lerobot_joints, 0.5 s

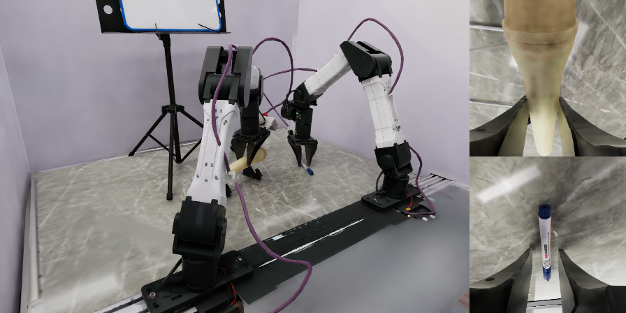R joints 3 115 74 -52 0 29, 321 -273 15, -2 0 -100, -43 -90 1, 29. L joints -46 128 111 -62 2 23, 320 -13 81, 10 -18 -98, -94 -35 -3, 34. Camera -389 486 431, 78 -50 -37, -54 -84 1
{"right_j1.pos": 2.9, "right_j2.pos": 114.8, "right_j3.pos": 74.3, "right_j4.pos": -51.9, "right_j5.pos": -0.4, "right_j6.pos": 28.8, "right_grip.pos": 34, "left_j1.pos": -45.8, "left_j2.pos": 127.6, "left_j3.pos": 111.3, "left_j4.pos": -62.3, "left_j5.pos": 2.2, "left_j6.pos": 23.5, "left_grip.pos": 40}

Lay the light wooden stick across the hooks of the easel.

{"right_j1.pos": 2.9, "right_j2.pos": 114.8, "right_j3.pos": 74.3, "right_j4.pos": -51.9, "right_j5.pos": -0.4, "right_j6.pos": 28.8, "right_grip.pos": 33, "left_j1.pos": -45.8, "left_j2.pos": 127.9, "left_j3.pos": 106.1, "left_j4.pos": -56.6, "left_j5.pos": 2.0, "left_j6.pos": 23.4, "left_grip.pos": 0}
